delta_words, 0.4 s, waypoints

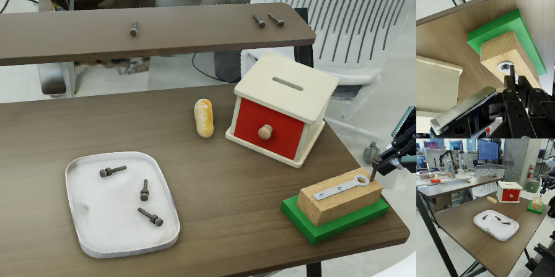R 363 591 709, -60 80 -3, 1 -3 -100, 13. Camera 690, 9 63 77, 99 -15 0

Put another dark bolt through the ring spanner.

R left 10 up 8 away 6 tipaway 2 ccw 1 tipleft 3 close 13
